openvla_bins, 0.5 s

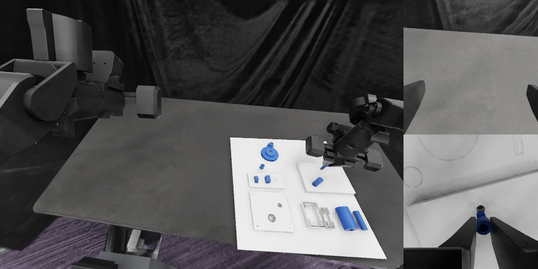R 413 95 562, 3 58 82, 95 24 -20, 9. L -168 -82 413, 11 -20 97, 99 7 -9, 86. Camera 553, 0 -64 -77

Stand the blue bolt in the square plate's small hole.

112 130 124 126 124 121 0 128 128 128 128 128 128 255
